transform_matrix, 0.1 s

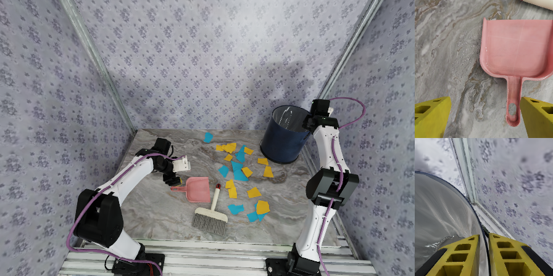R 560 -499 253, 60 -51 -62, -65 -76 1, 7. L 344 178 121, 22 -38 -90, -97 -20 -15, 69. Camera -65 9 831, 68 4 -73, 4 -100 -2
right matrix: 0.478 -0.646 0.596 0.560 -0.393 -0.763 -0.512 -0.499 0.786 0.011 -0.619 0.253; gripper: 0.007
left matrix: 0.123 -0.967 0.222 0.344 -0.904 -0.202 -0.377 0.178 0.410 -0.155 -0.899 0.121; gripper: 0.069

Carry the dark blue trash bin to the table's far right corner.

right matrix: 0.468 -0.626 0.624 0.573 -0.377 -0.780 -0.499 -0.503 0.799 -0.002 -0.601 0.250; gripper: 0.000
left matrix: 0.123 -0.988 0.096 0.318 -0.925 -0.149 -0.350 0.191 0.360 -0.046 -0.932 0.094; gripper: 0.071
